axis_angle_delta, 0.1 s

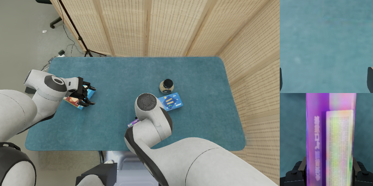R 369 -49 119, 0 -1 -100, -85 -53 1, 36. L 507 259 125, 4 -55 -83, -100 -9 1, 85. Camera 239 -21 859, 37 0 -93, 0 -100 0

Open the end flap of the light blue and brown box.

right position: 0.2 3.0 -0.5; rotation: 0.08 -0.08 -0.99 6.1; gripper: 0.0
left position: 1.6 3.8 -0.6; rotation: -0.14 -0.01 -0.99 3.1; gripper: 8.5
